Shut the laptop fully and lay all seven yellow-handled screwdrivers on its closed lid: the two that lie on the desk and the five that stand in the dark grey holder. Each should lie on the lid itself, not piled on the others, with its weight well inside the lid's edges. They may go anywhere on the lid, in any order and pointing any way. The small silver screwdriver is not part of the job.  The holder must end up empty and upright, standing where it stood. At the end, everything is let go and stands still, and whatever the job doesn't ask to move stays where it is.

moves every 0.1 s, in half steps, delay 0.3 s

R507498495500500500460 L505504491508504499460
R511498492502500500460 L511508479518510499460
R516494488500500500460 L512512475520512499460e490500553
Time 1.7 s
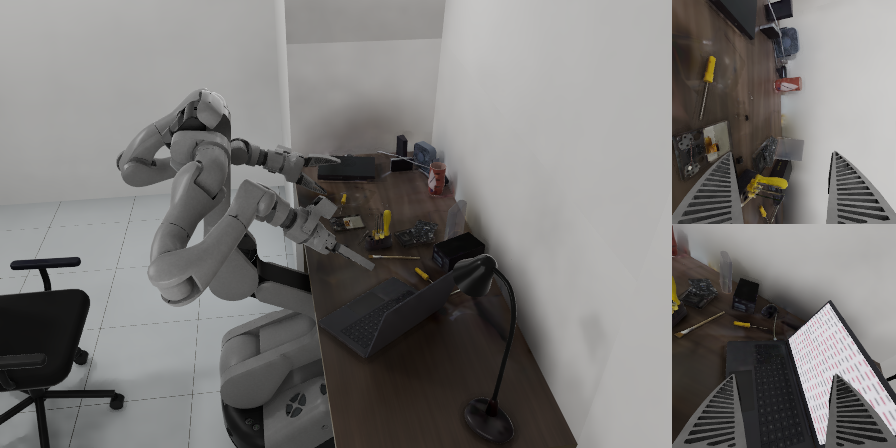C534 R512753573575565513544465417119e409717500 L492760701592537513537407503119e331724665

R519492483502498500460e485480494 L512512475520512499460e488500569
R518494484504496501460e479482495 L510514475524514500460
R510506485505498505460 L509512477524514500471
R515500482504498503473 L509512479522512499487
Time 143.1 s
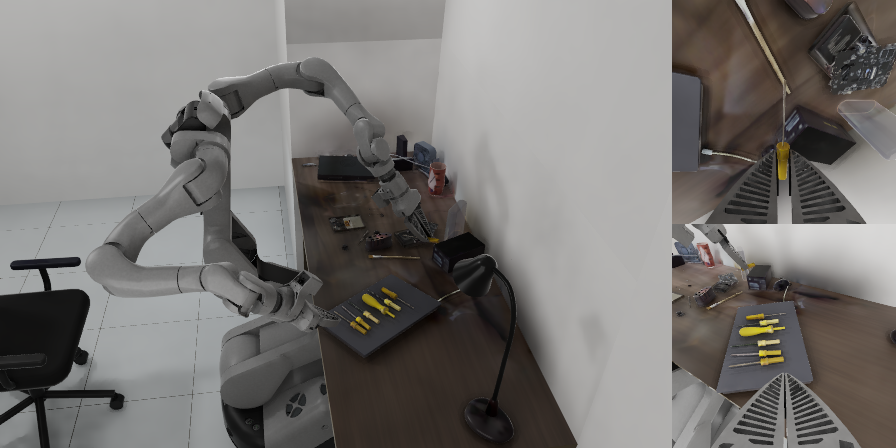C534 R496774537560567544559500420000e366727524 L568778631553583485552482584015e477662698

L454548402500518514490e510578445
L448554426499512518490e504574448
L442560443499508522490e500568456
L441560463499504522490e496560461
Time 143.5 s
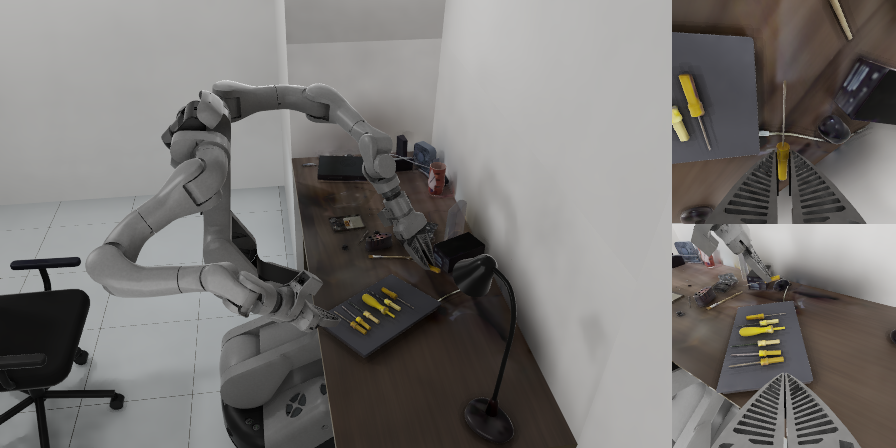C534 R496774537560567544559500420000e366727524 L565782602546584472571484569015e481677687

L439556473501500522490e495550467
L448548484501498520490e494540473
L453540487500500516490e495530481
L469526493501500510490e497518492
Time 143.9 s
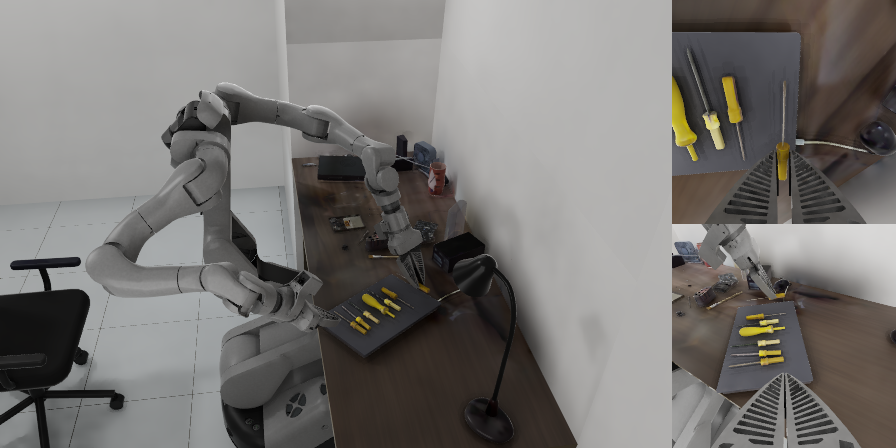C534 R496774537560567544559500420000e366727524 L556791593534589470575493566015e482689679

L484510496e499508496
L492502497
hold
hold
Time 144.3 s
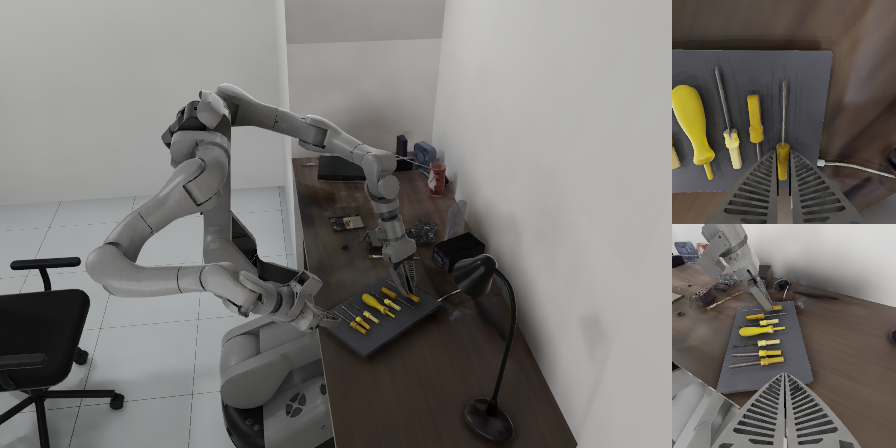C534 R496774537560567544559500420000e366727524 L550797591527592470575500566015e481694676

hold
L500498500500500500514
L500498502500500500509
L500484500500500500508
L500470500
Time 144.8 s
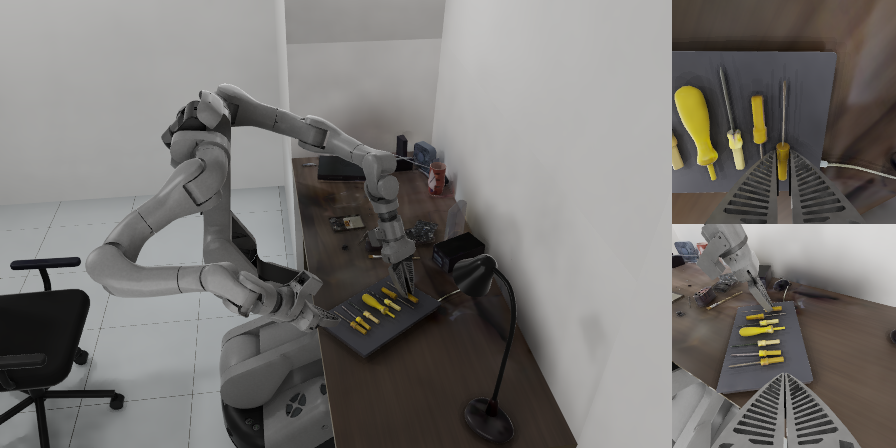C534 R496774537560567544559500420000e366727524 L549798590526592470575500566015e481694675

L496454499e506460511
L488444498e506450517
L498432514
L487434520
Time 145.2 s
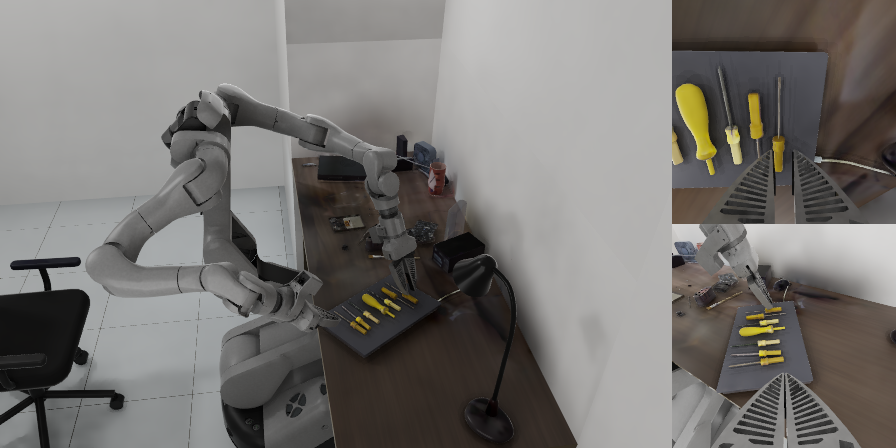C534 R496774537560567544559500420000e366727524 L549794591526592471575500566023e481692676

L476440525
L474444527e502460545
L482468516e500462528
L507478509
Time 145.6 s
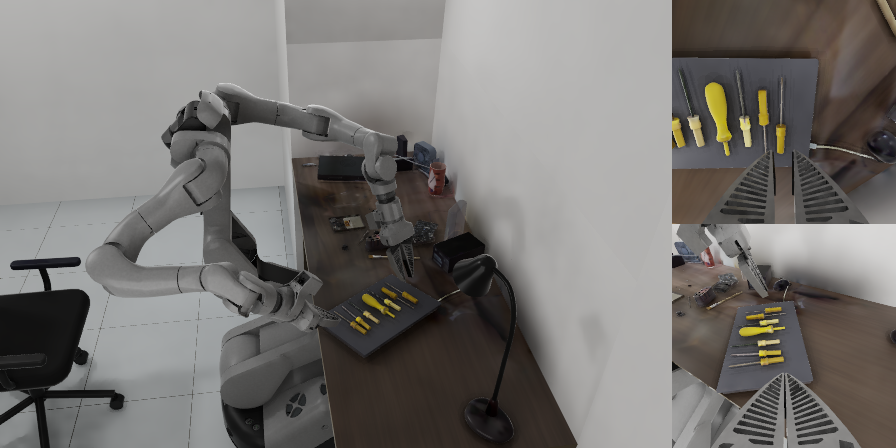C534 R496774537560567544559500420000e366727524 L547782594527592471575499566023e482686681

L498494498
L493500495
L493500495
L493500495
